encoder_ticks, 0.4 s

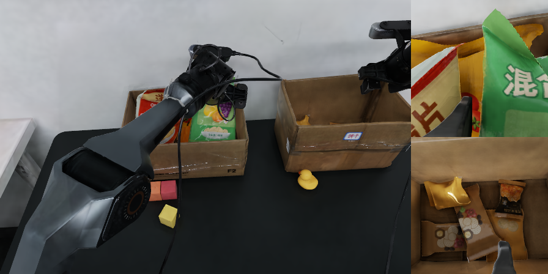R joints -3 119 -106 3 55 -4, 523 -324 240, 44 0 -90, -1 -100 -1, 53. L joints -31 140 -130 24 50 -32, 566 36 191, 63 -3 -78, -13 -99 -7, 99. Camera 21 44 656, 67 2 -74, -1 -100 -4
2019,3397,837,2077,2674,2001,53,1699,3640,564,2326,2621,1682,99

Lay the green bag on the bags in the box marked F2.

2019,3397,837,2077,2674,2001,54,1642,3425,769,2362,2643,1621,100
